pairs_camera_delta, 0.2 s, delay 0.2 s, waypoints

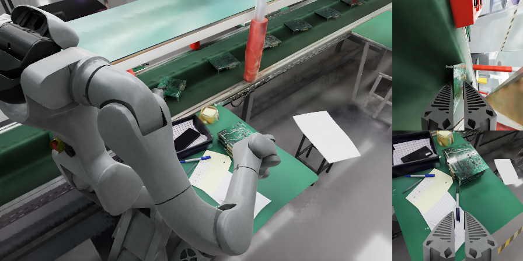R 200 188 1141, 1 39 92, 99 -14 4, 30. L -167 -206 1581, 25 -35 90, 9 -92 -38, 30. Camera 1046, 0 -69 -73

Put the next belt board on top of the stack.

R: position x=+0 y=-1 z=+0 rotation rx=+0.1 ry=-0.2 rz=-0.7 grip=+1 | L: position x=+0 y=-17 z=-11 rotation rx=+2.1 ry=+0.4 rz=-0.2 grip=+2
